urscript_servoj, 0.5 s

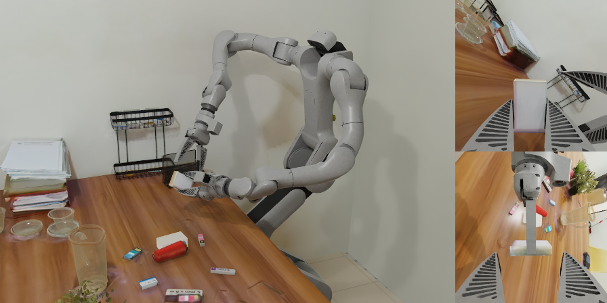R joints 22 -56 -130 -130 25 -32 9, 543 -36 220, 49 44 -75, 74 25 63, 118. L joints 76 28 14 -84 -59 41 -35, 574 5 171, 47 -86 -21, -48 -45 75, 60. Camera 1005 1686 932, -32 -88 -34, -94 34 0
servoj([0.3871, -0.9803, -2.2725, -2.2667, 0.4357, -0.5549, 0.1579]) # right
rq_move(4) # right
servoj([1.3199, 0.4908, 0.2474, -1.4737, -1.0294, 0.7122, -0.6167]) # left
rq_move(127) # left

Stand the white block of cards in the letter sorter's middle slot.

servoj([0.3435, -0.9357, -2.2559, -2.2145, 0.4356, -0.5435, 0.1351]) # right
rq_move(2) # right
rq_move(139) # left
